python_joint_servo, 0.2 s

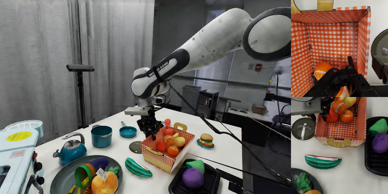R joints -6 43 -4 -85 1 114 81, 642 -117 95, -24 0 -97, 97 -1 -24, 37. Camera 317 446 486, 53 -80 -27, -82 -57 7
arm.servo_j([-0.107, 0.749, -0.072, -1.479, 0.009, 1.994, 1.421])
arm.gripper.move(0.037)

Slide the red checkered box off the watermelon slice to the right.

arm.servo_j([-0.106, 0.738, -0.071, -1.454, 0.008, 1.958, 1.423])
arm.gripper.move(0.039)
